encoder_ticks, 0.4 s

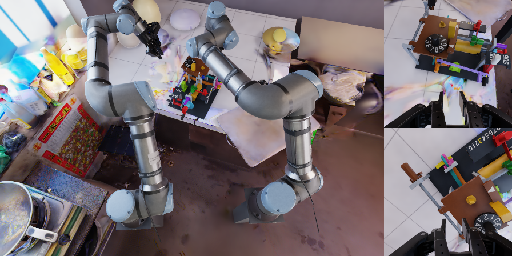R joints -64 -126 -61 -70 87 -182, 781 -93 233, 23 5 -97, -46 89 -6, 31. L joints -82 -139 -35 -107 64 117, 789 172 233, -12 -46 -88, -96 27 -1, 30. Camera -122 18 1068, 47 0 -89, -4 -100 -2
1320,613,1358,1252,3041,-28,31,1119,461,1651,825,2781,3374,30

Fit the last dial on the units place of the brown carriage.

1198,674,1283,1233,3057,-313,32,1119,461,1651,825,2781,3374,29
